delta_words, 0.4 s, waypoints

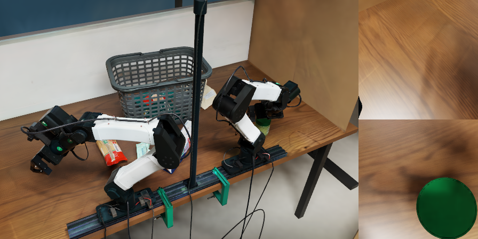R 351 827 1095, -13 76 63, 98 0 20, 109. L -441 732 741, -74 65 18, 24 0 97, 109. Camera 949, 0 61 79, 100 0 0

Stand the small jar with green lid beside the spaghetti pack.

R right 41 down 4 near 32 tipaway 9 ccw 3 tipleft 2 open 1 L open 1
